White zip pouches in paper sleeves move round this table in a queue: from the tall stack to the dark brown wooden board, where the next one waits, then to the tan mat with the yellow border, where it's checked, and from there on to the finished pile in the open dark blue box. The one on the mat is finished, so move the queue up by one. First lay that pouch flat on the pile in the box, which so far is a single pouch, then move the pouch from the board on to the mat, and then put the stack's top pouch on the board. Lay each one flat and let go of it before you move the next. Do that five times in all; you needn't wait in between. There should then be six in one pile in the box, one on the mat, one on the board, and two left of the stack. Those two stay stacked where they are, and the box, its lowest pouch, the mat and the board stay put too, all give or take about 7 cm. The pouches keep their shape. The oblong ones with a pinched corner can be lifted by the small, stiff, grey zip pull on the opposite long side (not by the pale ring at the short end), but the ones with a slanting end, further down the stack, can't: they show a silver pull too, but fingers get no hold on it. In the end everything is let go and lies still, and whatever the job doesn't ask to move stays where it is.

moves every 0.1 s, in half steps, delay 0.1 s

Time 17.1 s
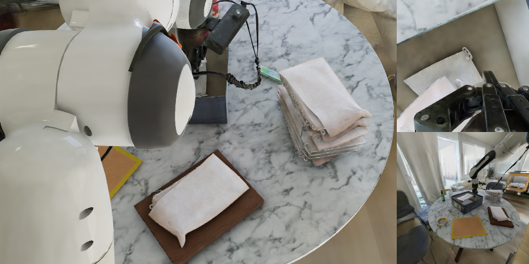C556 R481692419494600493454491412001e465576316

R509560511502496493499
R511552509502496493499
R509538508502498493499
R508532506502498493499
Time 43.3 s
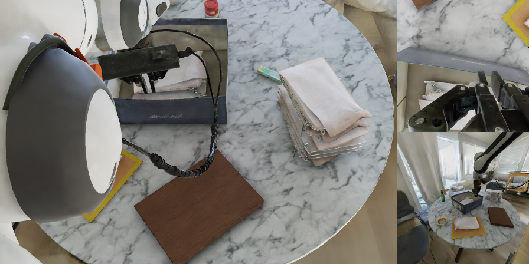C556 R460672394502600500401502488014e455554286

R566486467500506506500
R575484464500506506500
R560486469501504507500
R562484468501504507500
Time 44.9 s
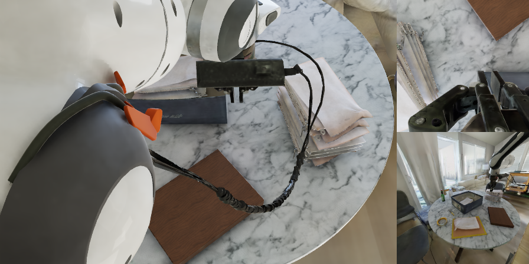C556 R507667381503600500400503507014e462553280

R566482485498506507500
R576484484499506508500
R562488489499504508500
R567492489499504508500
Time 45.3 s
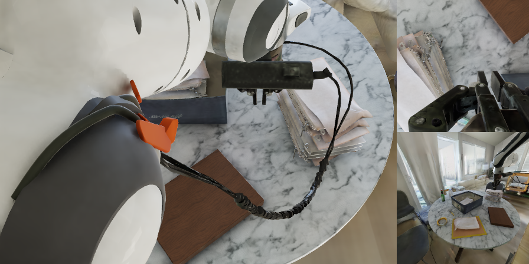C556 R518665377503600500401503512014e464553279

R572496491500506506500
R577496492500506506500
R566498494499504508500
R557504496499504508500
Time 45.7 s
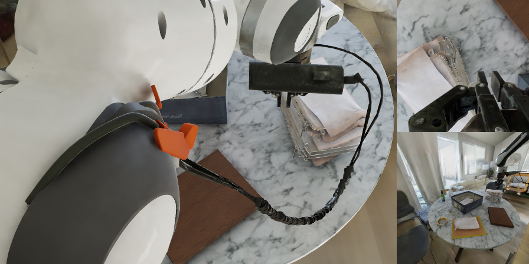C556 R530664374503600500401503517014e466553280

R547510499499502508500
R539514503499502508500
R532514504501500507500
R528512505501500507500
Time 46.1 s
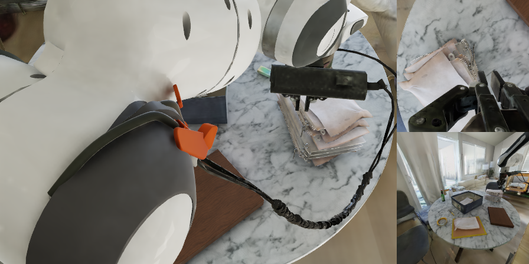C556 R538665372502600500402502520014e469555282

R524510506501498507500
R519508507501498507500
R519506507501498507500
R517506507502498506500
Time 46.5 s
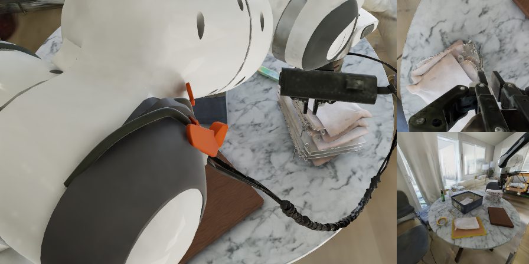C556 R541666371502600499402502521014e471556284

R518506506502500506500
R512504508502498506500
R508504509502498506500
R505502512502496506500
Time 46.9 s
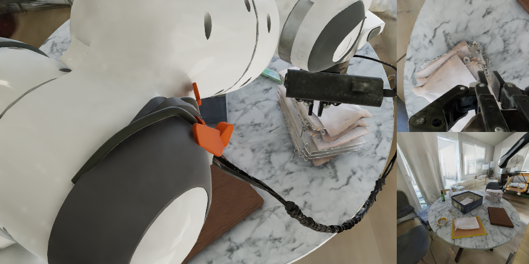C556 R543667370502600499403502522014e471556285

R502502511502496506500
R502502511502496506500
R502502511502496506500
R502502509
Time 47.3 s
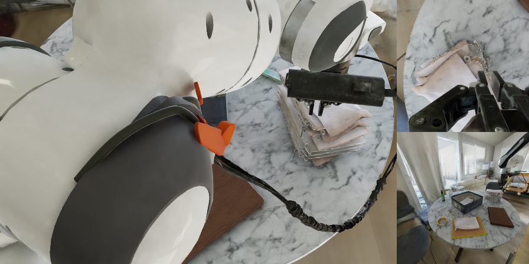C556 R544667371502600500402502522014e472556285

R500502506
R497500503
R496498501
R496498501
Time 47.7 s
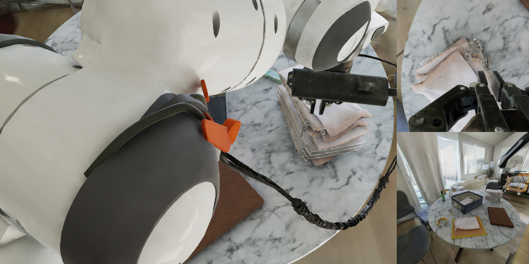C556 R544667372500600500402500521014e473557286

hold
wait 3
R492508494
R484516487
R476538484
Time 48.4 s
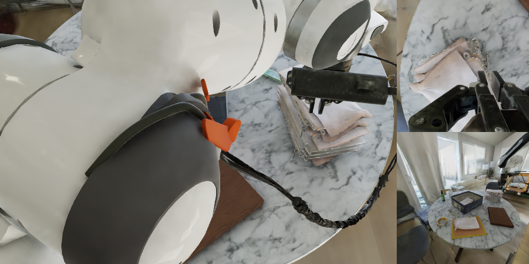C556 R544667372499600500402499520014e473557286

R473554481
R477550486
R485550492
R490546495
